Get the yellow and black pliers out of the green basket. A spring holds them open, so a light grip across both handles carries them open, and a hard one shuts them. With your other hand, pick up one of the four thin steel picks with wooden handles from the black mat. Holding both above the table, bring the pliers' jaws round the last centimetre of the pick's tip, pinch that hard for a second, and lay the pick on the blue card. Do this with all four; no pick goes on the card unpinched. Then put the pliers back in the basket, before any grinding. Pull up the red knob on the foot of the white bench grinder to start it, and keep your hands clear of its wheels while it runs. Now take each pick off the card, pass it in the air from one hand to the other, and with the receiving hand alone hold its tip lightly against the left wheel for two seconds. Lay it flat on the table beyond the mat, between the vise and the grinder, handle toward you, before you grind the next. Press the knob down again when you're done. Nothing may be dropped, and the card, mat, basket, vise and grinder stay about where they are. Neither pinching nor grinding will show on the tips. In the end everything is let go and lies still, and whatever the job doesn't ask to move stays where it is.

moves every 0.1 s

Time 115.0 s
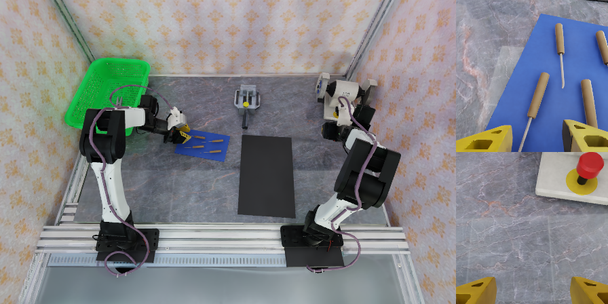C560 R598710393498573568600502502045 L462723396584554509511499401031

R404482469509452507500
R398484465507449507494
R398483463507449508500
R400482460507450508494
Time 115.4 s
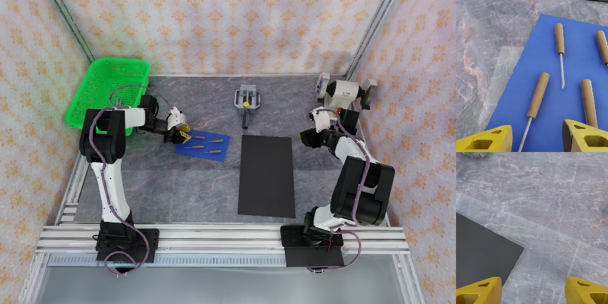C560 R570706387463567565588503547038 L462723396584554509511499401031

R401483457507450509500
R403485459506451509500
R405486463506452509500
R417488475505459508500
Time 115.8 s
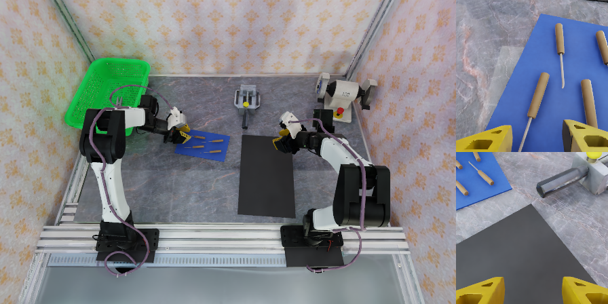C560 R544703379436561547560501580035 L462723396584554509511499401031

R430490489504465508500
R452491498502475507500
R466490500502482506500
R480489497502488505500
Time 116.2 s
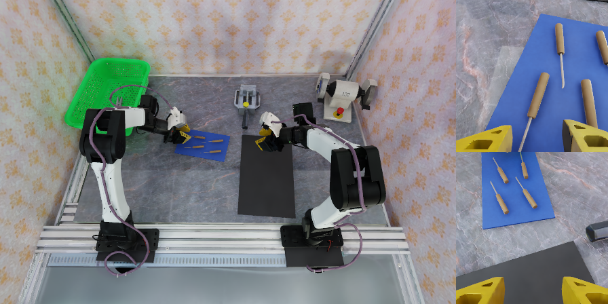C560 R527703379424558529536501593035 L462723396584554509511499401031

R487489495501492505500
R491490494500494505500
R492491493499495504500
R492491494499495504500
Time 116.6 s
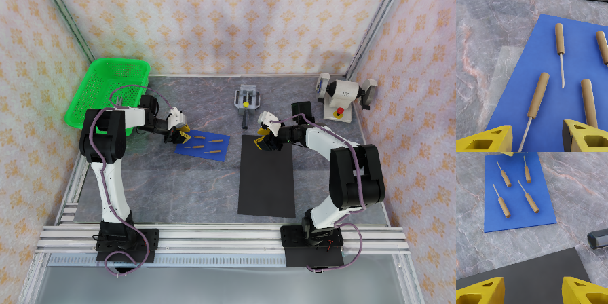C560 R526702379422557528534500594035 L462723396584554509511499401031

R492492494499495504500
R493493494499496504500
R496496494498497502500
R498499495498498501500
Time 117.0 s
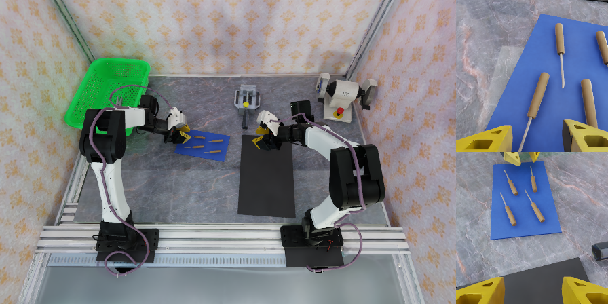C560 R524700378420554525530500595035 L462723396584554509511499401031

R499500497
hold
hold
hold
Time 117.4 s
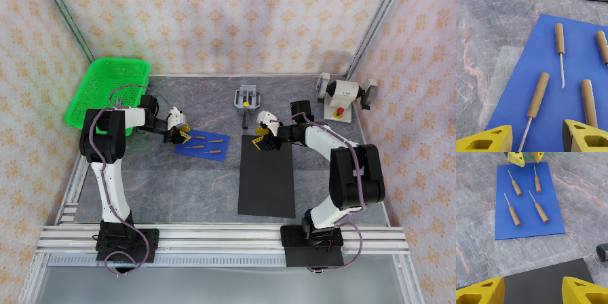C560 R524700378419554524529501596035 L462723396584554509511499401031

hold
hold
L502500500500503500500
L504500501500506500500
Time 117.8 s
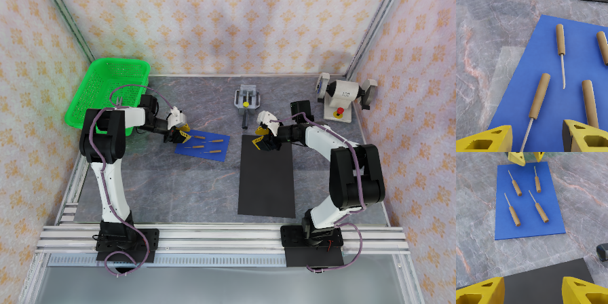C560 R524700378419554524529501596035 L462721397584554509510500401031

L510501501500513500500
L515507497498519500500
L517514489494522500500
L515515482492521500500
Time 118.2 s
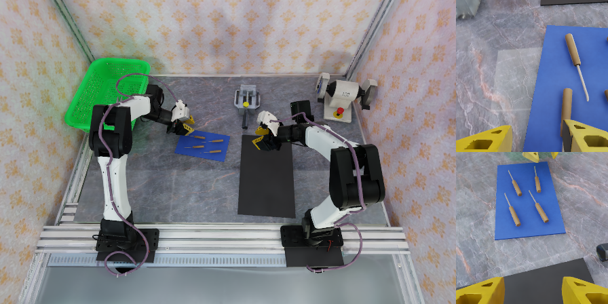C560 R524700378419554524529501596035 L466720403583555499495507400031

L510512478491517499500
L507509478491513499500
L502515480491508498500
L500522482491505498500
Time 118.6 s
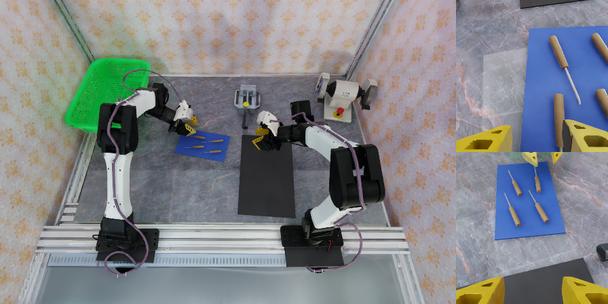C560 R524700378419554524529501596035 L468721401582556489483506402031

L501526484491503498500
L503527486492502498500
L502524487493501498500
L501523487494501498500
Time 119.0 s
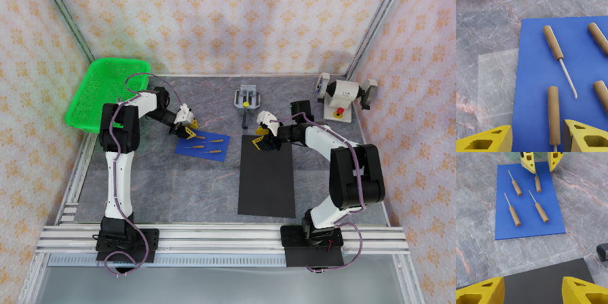C560 R524700378419554524529501596035 L468725400582556487482504402031

L501522487494501498500
L501521487493501498500
L501519487493501498500
L501517487494501498500
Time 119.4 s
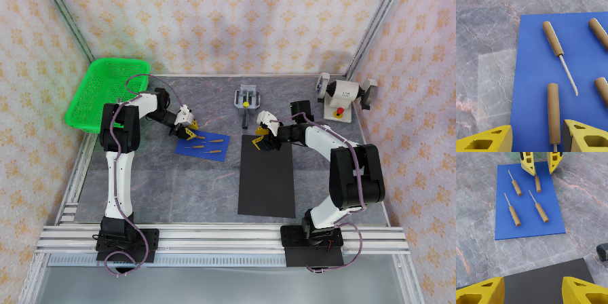C560 R524700378419554524529501596035 L468726400582556487482504402031

L501516488494501498500
L501516488494501498500
L501514489494501498500
L501509491496500499500
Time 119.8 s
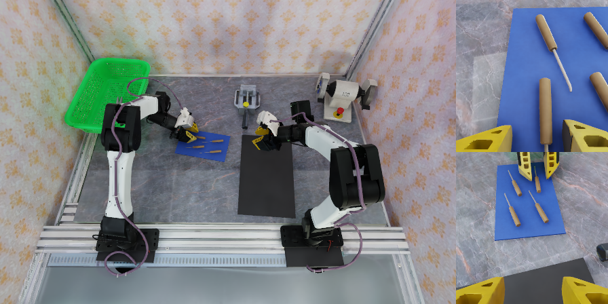C560 R524700378419554524529501596035 L468729398583554485481501402031

L501504495
L500504496
L499504498
L499504498
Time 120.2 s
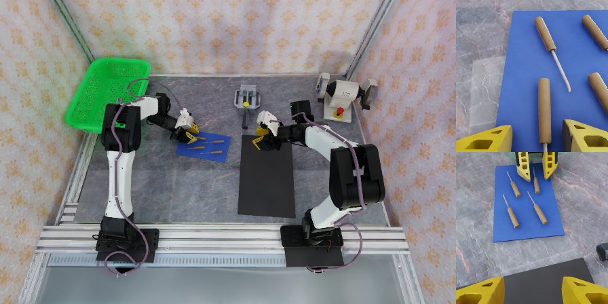C560 R524700378419554524529501596035 L469729398584552484481501402031

L498503499
L498503499
L498504499499500503500
L498503499499500503470
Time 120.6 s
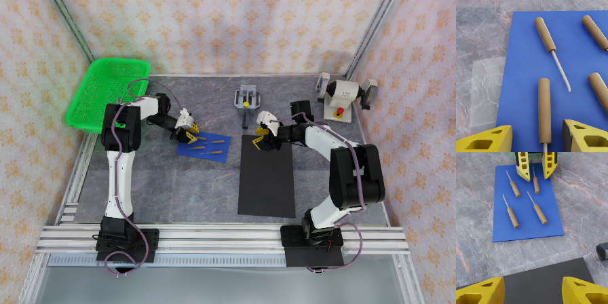C560 R524701378419554524529501596035 L469729398584551484481501402022

L498503499499500503470
L498504499499500503487
L498504499499500503494
L498503499499500503494
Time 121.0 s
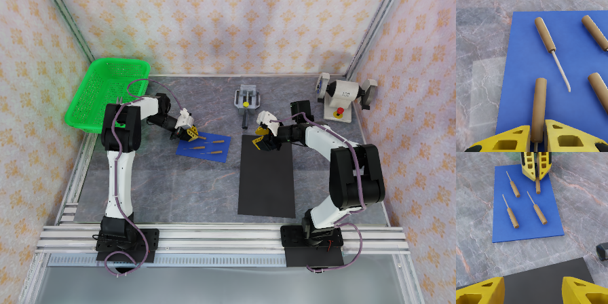C560 R524701378419554524529501596035 L469729397584551484481500402007

L498503499499500503494
L498496499501500503494
L498490499502500502494
L501470498502501501494
